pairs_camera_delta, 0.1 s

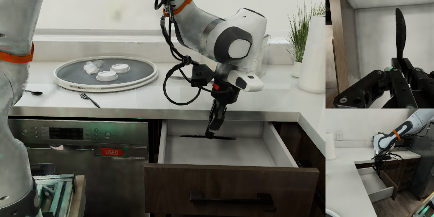R 135 71 892, -26 88 40, 13 -38 92, 9. Camera 667, 0 -91 -40

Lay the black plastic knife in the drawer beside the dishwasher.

position x=+0 y=+31 z=+2 rotation rx=+1.3 ry=-0.9 rz=-0.1 grip=-9
